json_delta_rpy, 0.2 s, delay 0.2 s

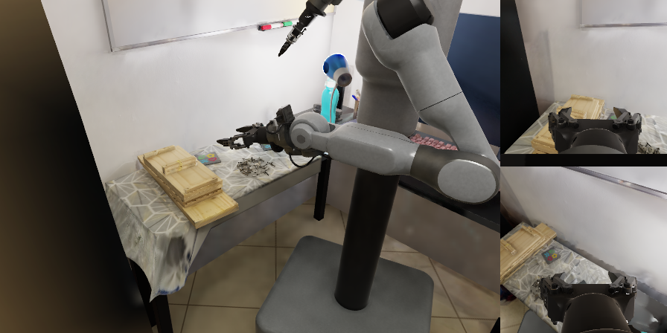R 410 -199 371, 56 11 -82, 20 -98 0, 89. L 410 200 211, 94 -18 -29, -17 -98 3, 89. Camera -87 1044 682, 39 -77 -51, -89 -45 0

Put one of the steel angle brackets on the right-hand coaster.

{"right": {"position": {"x": 2.0, "y": 13.3, "z": -24.8}, "rotation": {"roll": -2.1, "pitch": 2.3, "yaw": 7.0}, "grip": 0.43}}
